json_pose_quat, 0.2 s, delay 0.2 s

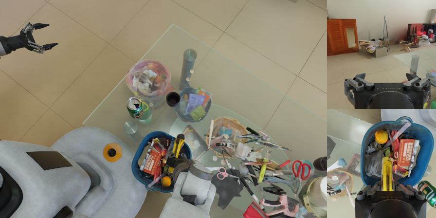R 348 -263 138, 23 31 -92, -36 91 21, 26. L 421 446 165, 89 -37 -27, -39 -92 0, 102. Camera 260 -276 1001, 22 18 -96, 63 -78 0
{"right": {"position": [0.348, -0.263, 0.138], "rotation": [0.144, -0.167, 0.966, 0.134], "gripper": 0.026}, "left": {"position": [0.421, 0.446, 0.165], "rotation": [0.120, 0.782, -0.158, 0.591], "gripper": 0.102}}

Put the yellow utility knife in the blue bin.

{"right": {"position": [0.295, -0.221, 0.140], "rotation": [0.134, -0.215, 0.953, 0.167], "gripper": 0.000}}
